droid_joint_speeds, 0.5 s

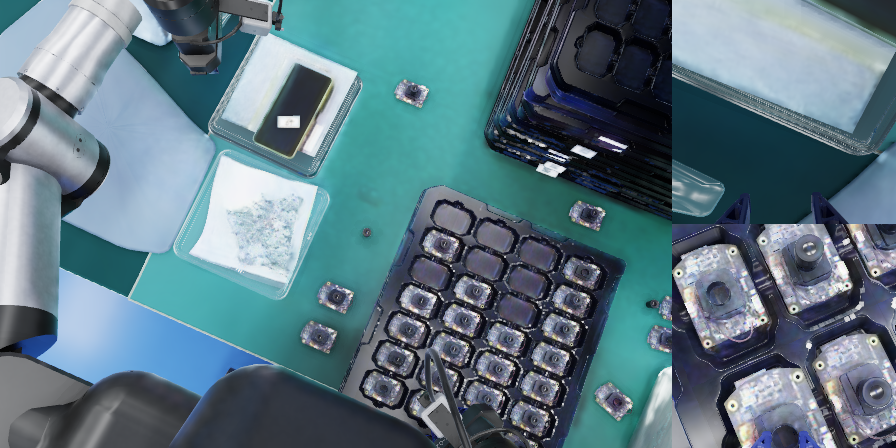R joints -13 -90 70 -143 -16 31 -69, 137 -190 50, 20 46 -86, 91 -41 0, 14. L joints -69 48 -42 -41 71 85 152, 500 340 123, 4 -9 -99, -91 -40 0, 30. Camera 177 -6 1002, 17 7 -98, 40 -92 0

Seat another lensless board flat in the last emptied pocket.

[0.03, 0.05, 0.01, 0.05, 0.05, -0.01, 0.00, 1.00, 0.00, 0.00, 0.00, 0.00, 0.00, 0.00, 0.00, 0.71]
